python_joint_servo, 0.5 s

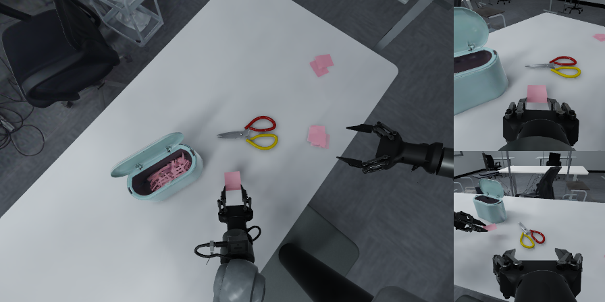R joints 45 -61 -107 138 41 -19 -18, 305 -318 174, 79 25 -56, 30 -95 -1, 89. L joints 29 -51 36 -109 -57 41 -21, 450 -38 67, 51 -52 -68, -70 -71 2, 49. Camera 444 -1 755, 14 -16 -98, -75 -66 0
right.servo_j([0.780, -1.061, -1.862, 2.414, 0.721, -0.338, -0.317])
right.gripper.move(0.089)
left.servo_j([0.501, -0.894, 0.623, -1.901, -1.001, 0.717, -0.372])
left.gripper.move(0.049)

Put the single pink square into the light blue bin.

left.servo_j([0.039, -0.872, 0.875, -1.909, -1.683, 0.727, -0.760])
left.gripper.move(0.042)
